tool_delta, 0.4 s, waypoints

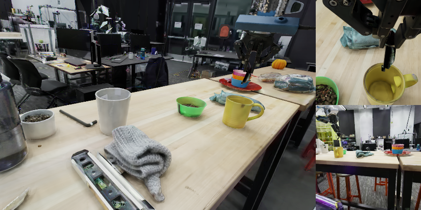R 319 88 581, 12 96 24, 85 3 -52, 19. Camera 295, 3 39 92, 100 -8 0

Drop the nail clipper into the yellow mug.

R475507572497500498481
